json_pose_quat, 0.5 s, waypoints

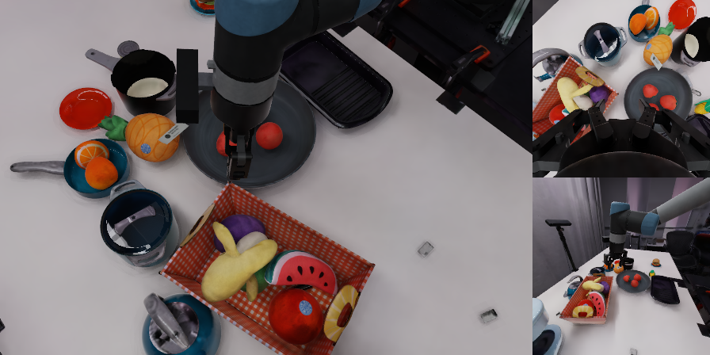R 701 33 175, 14 -6 -99, -60 -80 -3, 66. Camera 884 314 753, -29 -34 -89, -75 66 0
{"arm": {"position": [0.701, 0.033, 0.175], "rotation": [0.008, 0.945, -0.317, 0.075], "gripper": 0.066}}

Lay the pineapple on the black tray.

{"arm": {"position": [0.558, -0.111, 0.141], "rotation": [0.002, 0.822, -0.570, 0.022]}}
